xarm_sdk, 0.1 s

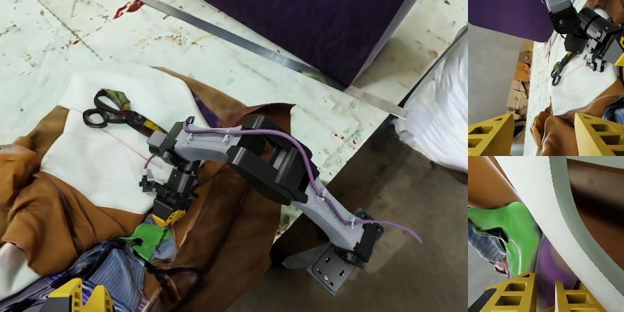R 348 40 47, -35 86 -37, -16 -44 -88, 10. L 293 175 265, 66 -72 -22, -36 -5 -93, 45. Camera 152 3 759, 26 -26 -93, -71 -71 0
right.set_servo_cartesian([347.9, 40.5, 46.6, -112.5, 17.0, 15.3])
right.set_gripper_position(89)
left.set_servo_cartesian([292.8, 175.0, 264.6, -103.0, -17.3, -133.6])
left.set_gripper_position(414)

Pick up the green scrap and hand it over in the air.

right.set_servo_cartesian([354.4, 57.4, 70.2, -105.3, 11.7, 17.2])
right.set_gripper_position(0)
left.set_gripper_position(413)
